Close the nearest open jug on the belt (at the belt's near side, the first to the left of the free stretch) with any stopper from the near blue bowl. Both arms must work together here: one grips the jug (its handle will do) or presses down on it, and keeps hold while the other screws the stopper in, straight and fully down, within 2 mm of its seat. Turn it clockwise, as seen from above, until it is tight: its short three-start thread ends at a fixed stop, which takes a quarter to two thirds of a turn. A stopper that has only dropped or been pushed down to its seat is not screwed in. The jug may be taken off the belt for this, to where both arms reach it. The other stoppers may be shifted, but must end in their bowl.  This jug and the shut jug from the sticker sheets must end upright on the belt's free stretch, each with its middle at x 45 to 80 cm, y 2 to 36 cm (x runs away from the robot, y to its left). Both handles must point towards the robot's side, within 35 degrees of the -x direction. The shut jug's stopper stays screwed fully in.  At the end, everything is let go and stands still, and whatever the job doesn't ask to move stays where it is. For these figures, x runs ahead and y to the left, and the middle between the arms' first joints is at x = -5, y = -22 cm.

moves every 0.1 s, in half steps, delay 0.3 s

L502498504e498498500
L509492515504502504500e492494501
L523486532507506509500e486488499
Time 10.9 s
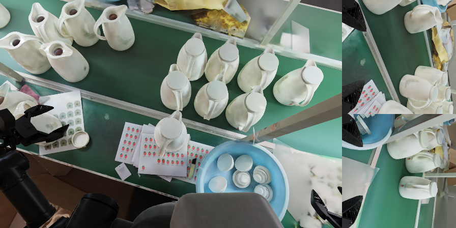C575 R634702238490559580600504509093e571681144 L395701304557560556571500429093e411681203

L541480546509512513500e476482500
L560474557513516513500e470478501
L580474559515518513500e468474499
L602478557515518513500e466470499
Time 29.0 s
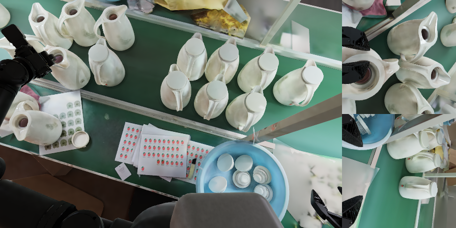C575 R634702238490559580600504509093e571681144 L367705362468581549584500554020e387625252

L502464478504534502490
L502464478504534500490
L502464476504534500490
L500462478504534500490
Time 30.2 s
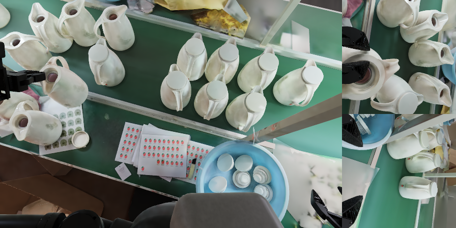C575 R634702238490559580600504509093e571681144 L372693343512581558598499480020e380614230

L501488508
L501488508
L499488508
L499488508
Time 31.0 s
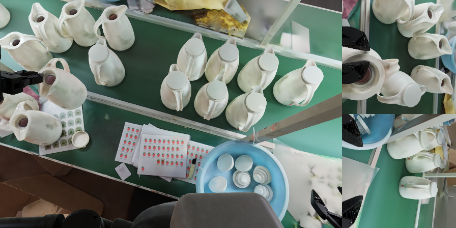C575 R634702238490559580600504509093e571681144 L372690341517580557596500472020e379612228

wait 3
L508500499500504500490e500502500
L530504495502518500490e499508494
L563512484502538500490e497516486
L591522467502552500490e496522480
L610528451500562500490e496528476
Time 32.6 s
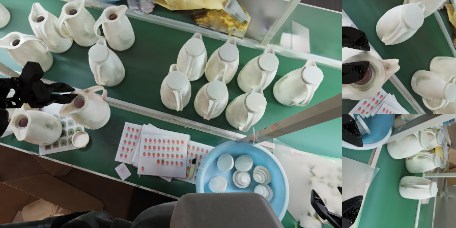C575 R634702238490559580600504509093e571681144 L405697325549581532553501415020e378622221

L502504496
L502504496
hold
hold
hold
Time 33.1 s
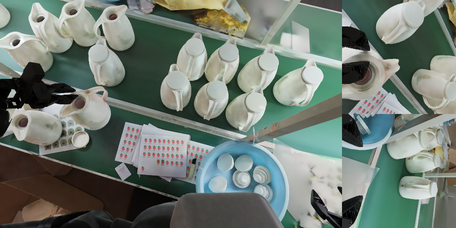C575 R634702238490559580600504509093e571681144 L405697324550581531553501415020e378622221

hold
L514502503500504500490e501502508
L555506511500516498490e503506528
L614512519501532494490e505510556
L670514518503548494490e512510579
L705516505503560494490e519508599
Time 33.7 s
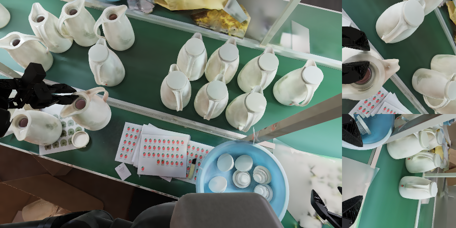C575 R634702238490559580600504509093e571681144 L407698324550581530551501414020e379622223

L727512482503568494490e531504612
L731510456504574496490e541498619
L720510429504578498490e554490619
L698508407502578500490e563480617
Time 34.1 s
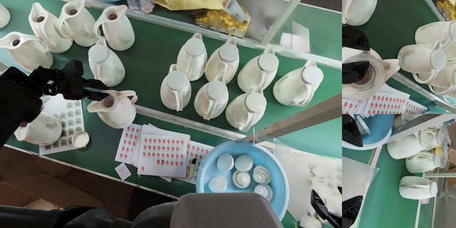C575 R634702238490559580600504509093e571681144 L441701326561578512519501402020e382624239

L663508392502574504490e570468606
L624512388501568506490e573464592
L588514391501560508490e569464576
L558514408501550508490e562466558
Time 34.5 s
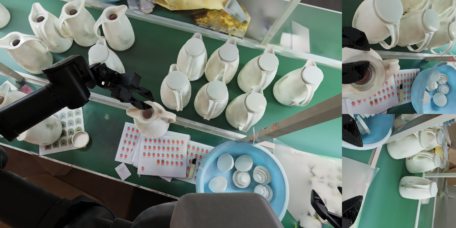C575 R634702238490559580600504509093e571681144 L483702312560578481466504406020e392621261

L536512430501538506490e548474542
L516508458501522506490e530484523
L504504484500508502490e513492509
L502500496
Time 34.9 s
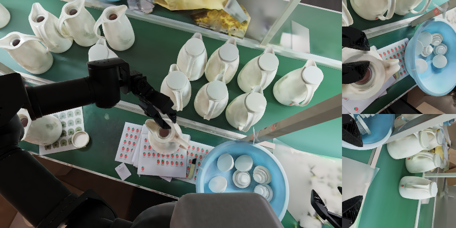C575 R634702238490559580600504509093e571681144 L500705292545580461432502427020e405615275

hold
hold
hold
hold
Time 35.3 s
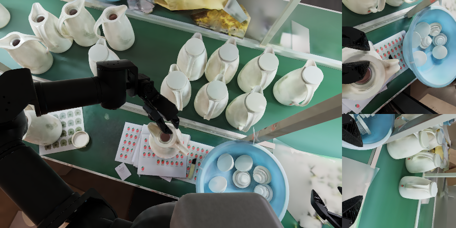C575 R634702238490559580600504509093e571681144 L501706288541581458427501431020e408613278

L500508500
L500516500
L500522498
L500522498500498502490
L498522498
L498522498
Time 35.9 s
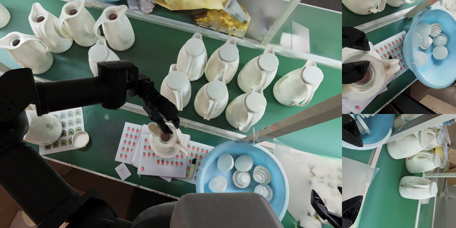C575 R634702238490559580600504509093e571681144 L502707288541581458428501431020e408613278

L498518498
L500514500
L500510500
L500508498
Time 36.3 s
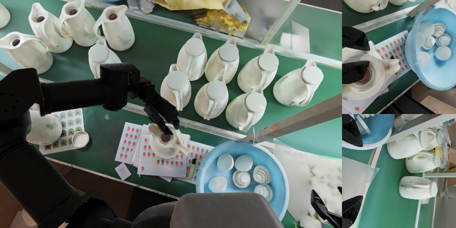C575 R634702238490559580600504509093e571681144 L502711288541581459428501430020e409615279

L498508498500500502527
L498508498500500502527
L498506498500500500523
L498506498500500500510
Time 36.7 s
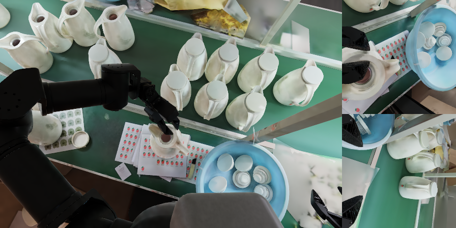C575 R634702238490559580600504509093e571681144 L502712288541581459428501430020e410615279

L496506498
L496504500
L485480511
L474456521
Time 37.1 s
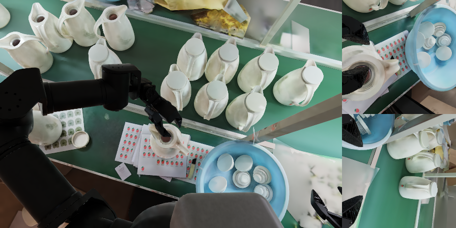C575 R634702238490559580600504509093e571681144 L502712288541581459428501430045e410615279

L460444524501486506510
L450446521501474510510
L447452509501470512518
L446460505501468512513
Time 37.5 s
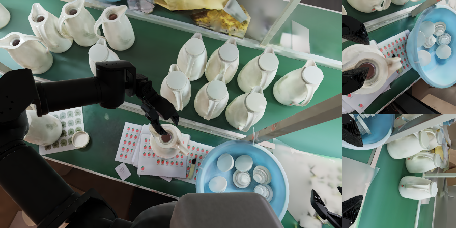C575 R634702238490559580600504509093e571681144 L498708290540582459429499429046e406614276

L448462501501470512519
L448462501501470512514
L450460501501470512519
L450460503501468512514
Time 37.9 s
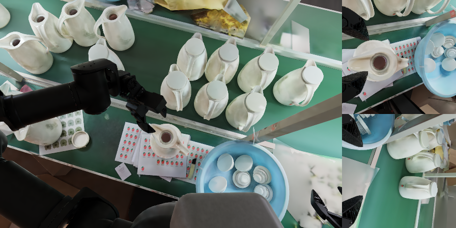C575 R634702238490559580600504509093e571681144 L486699293540586468447493416064e396612266

L458464504501474510516
L466468503501478508510
L482482504502488504506
L498492502
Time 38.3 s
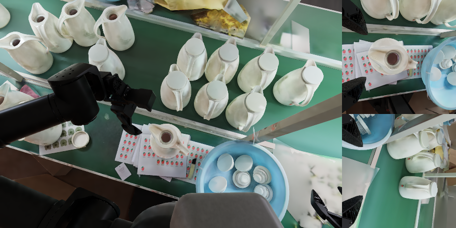C575 R634702238490559580600504509093e571681144 L475693293537590477468489406084e389615256

hold
hold
hold
R498498504500498498500e507494493
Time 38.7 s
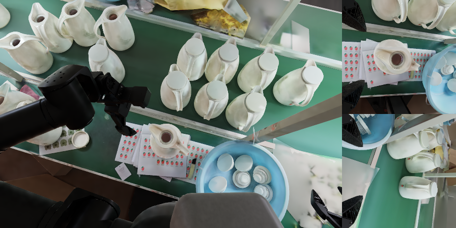C575 R634702238490559580600504509093e571680143 L472690293536591480475489404092e387617253

R489492515497490494500e526480477
R471488531493480491500e552458459
R444492543491470491500e575434447
R410506547487460493500e591414445
R373526538482456500500e602398454
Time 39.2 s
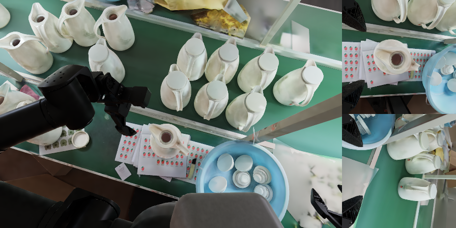C575 R633701240489560579599501513093e575677140 L472690293536591480475489404092e387617253

R339544521479456510500e608388470
R316560491474458519500e608386490
R309568460470462523500e601394510
R315562435468466525500e589410526
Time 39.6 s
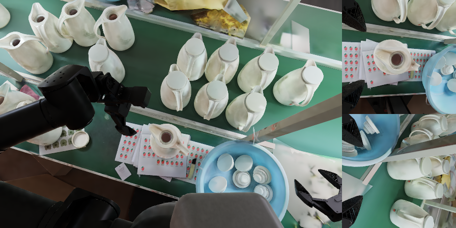C575 R614702250471566569592501538093e593660132 L472690294536591480475489404092e387617253

R340552421468474525500e574430535
R377536427472482519500e555450533
R425520449481490512500e532472523
R468506477492494505500e513488509
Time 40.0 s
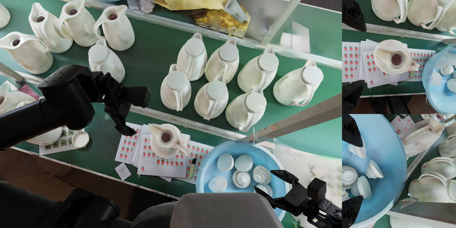C575 R578714243446571546579524557093e612641133 L472690294536591480475489404092e387617253

R493502493
hold
hold
hold
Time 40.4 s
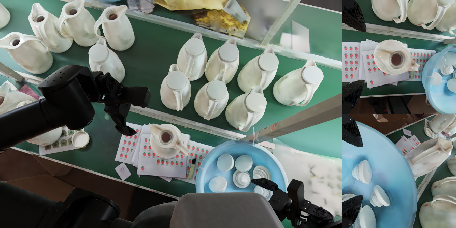C575 R565717235438571534573536558093e619635138 L472690294536591480475489404092e387617253

R498502500e502498502
R496504504e513494513
R495508509498500498500e527488528
R495514511494500497500e540482544
R495516515491498495500e550478564
R494520519491498493500e556474579
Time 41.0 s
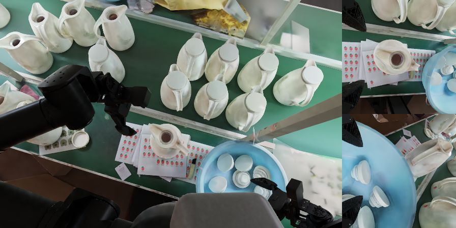C575 R564717235438571534573536559093e621634140 L472690294536591480475489404092e387617253

R490526521491498491500e555474593
R486532517487498489500e552474608
R485536515485498487500e546476622
R483540512484498483500e535478631
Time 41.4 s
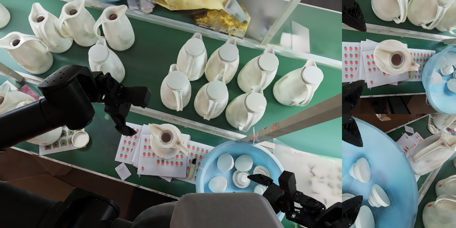C575 R562721238441575530574536557093e630630153 L472690294536591480475489404092e387617253

R481544508482498482500e523484640
R474544502482496480500e510488646
R482544500482496476500e496492645
R477542492483494473500e481500640
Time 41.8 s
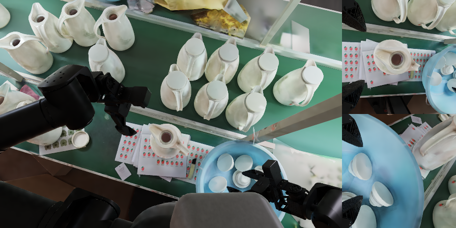C575 R559728241449583521577534553093e638625178 L472690294536591480475489404092e387617253

R479540490485492473500e468504634
R478534484485492473500e459508622
R485530485487492473500e452510611
R484524483490492475500e451512595
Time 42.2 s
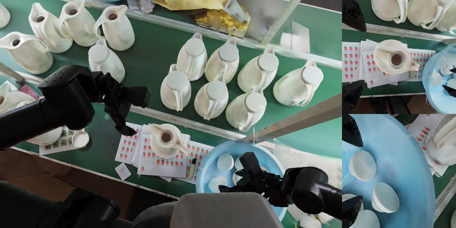C575 R554737240464593509582527551093e637624206 L472690294536591480475489404092e387617253

R489520485492492477500e451512579
R489514487494492482500e458510560
R491510493497494488500e468508543
R496506496497498492500e480504524
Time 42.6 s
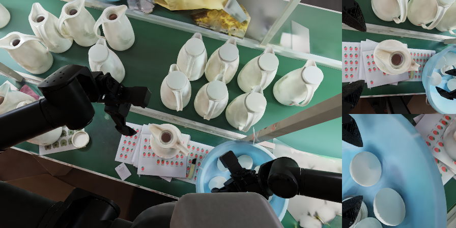C575 R551742237482598499583516554093e628626227 L472690294536591480475489404092e387617253

Re491502511
hold
R502500504
R502500504
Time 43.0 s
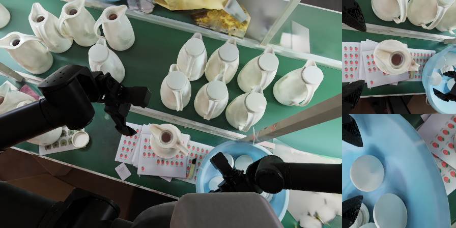C575 R550744234490599495582511556093e622627235 L472690294536591480475489404092e387617253

R502500504
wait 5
R502510502
R504520502498500498500
R502526498
R499526494
R499526494
